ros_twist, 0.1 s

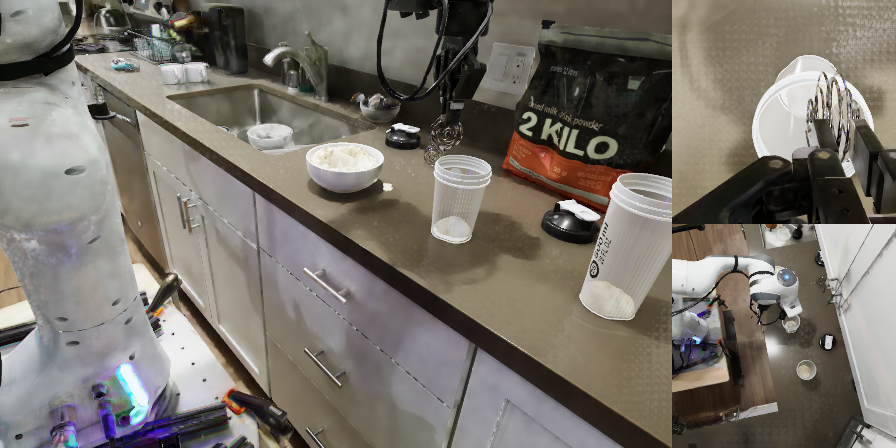R 530 -99 213, -3 -5 -100, 49 87 -6, 15. Camera -35 -488 404, 56 65 -51, 77 -64 2

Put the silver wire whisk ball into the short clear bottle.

twist: {linear: {x: 0.021, y: -0.021, z: -0.008}, angular: {x: 0.06, y: -0.01, z: 0.00}}
gripper: {position: 0.000}
